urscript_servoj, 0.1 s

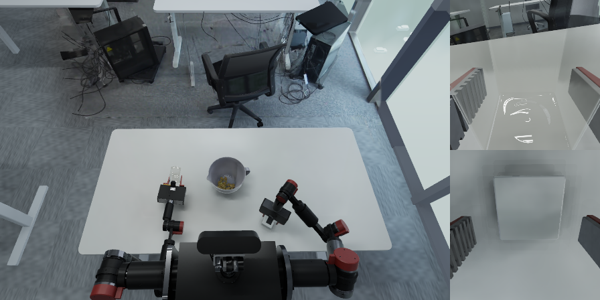R joints 139 -71 -131 -99 50 121 -97, 301 -240 65, 0 0 -100, 53 85 0, 70. L joints -75 -116 95 -94 30 0 3, 540 280 76, 98 -5 -18, -7 -99 -11, 56. Camera -88 17 1369, 53 -1 -85, -1 -100 1
servoj([2.4286, -1.2398, -2.2825, -1.7203, 0.8775, 2.1188, -1.6986]) # right
rq_move(0) # right
servoj([-1.3007, -2.0177, 1.6658, -1.6386, 0.5299, 0.0063, 0.0486]) # left
rq_move(49) # left

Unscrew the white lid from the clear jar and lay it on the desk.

servoj([-1.2834, -2.0556, 1.5648, -1.5770, 0.5999, -0.1103, -0.1039]) # left
rq_move(197) # left
